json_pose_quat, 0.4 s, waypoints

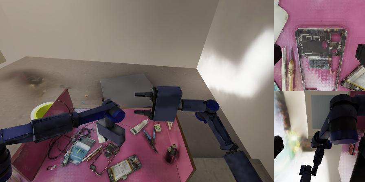R 662 -15 377, 0 100 0, 0 0 -100, 82. L 700 112 49, 0 1 -100, -51 -86 -1, 82. Base. Camera 292 -1 710, 81 -2 -59, 0 -100 3
{"right": {"position": [0.662, -0.015, 0.377], "rotation": [0.708, -0.706, 0.000, -0.002], "gripper": 0.082}, "left": {"position": [0.700, 0.112, 0.049], "rotation": [0.004, -0.965, 0.263, 0.001], "gripper": 0.082}, "base": [0.000, 0.000, 0.000]}

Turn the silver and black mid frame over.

{"right": {"position": [0.663, -0.016, 0.378], "rotation": [0.708, -0.706, 0.000, -0.003]}, "left": {"position": [0.698, 0.112, 0.027], "rotation": [0.001, -0.964, 0.266, 0.007]}, "base": [-0.001, 0.000, 0.000]}
